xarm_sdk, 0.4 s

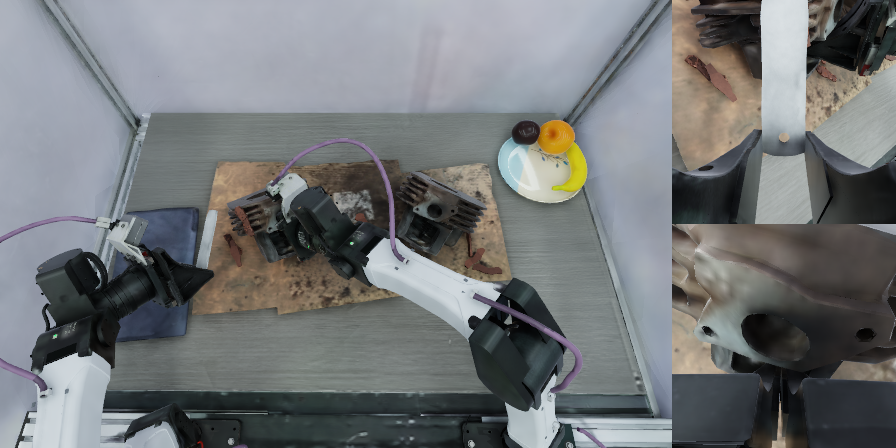R 366 123 107, 48 62 -63, 72 -69 -13, 0. L 271 270 179, 71 -59 -38, -35 -77 53, 32. Camera 38 21 842, 44 1 -90, 1 -100 -1
right.set_servo_cartesian([366.0, 122.6, 107.3, -168.3, -50.2, 37.2])
right.set_gripper_position(0)
left.set_servo_cartesian([271.4, 269.9, 179.0, 125.8, -49.2, 21.9])
left.set_gripper_position(314)

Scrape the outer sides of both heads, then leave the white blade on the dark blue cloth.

right.set_servo_cartesian([370.0, 125.3, 99.0, -169.1, -51.6, 38.2])
left.set_servo_cartesian([270.5, 269.4, 180.0, 125.9, -49.7, 21.2])
left.set_gripper_position(0)
